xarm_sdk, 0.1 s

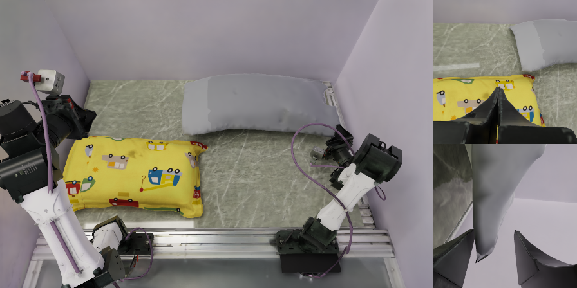R 405 -475 80, 96 27 -8, 7 5 100, 50. L 233 308 428, 93 -23 -30, -18 -97 17, 0. Camera -175 6 965, 51 -1 -86, -1 -100 1
right.set_servo_cartesian([405.3, -475.0, 79.8, 94.8, 1.8, 105.8])
right.set_gripper_position(498)
left.set_servo_cartesian([232.9, 307.8, 428.4, 150.8, -70.1, 17.1])
left.set_gripper_position(0)

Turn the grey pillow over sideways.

right.set_servo_cartesian([413.1, -475.3, 106.6, 95.0, 0.6, 107.3])
right.set_gripper_position(82)
left.set_servo_cartesian([232.9, 307.8, 428.5, 151.0, -70.2, 16.9])
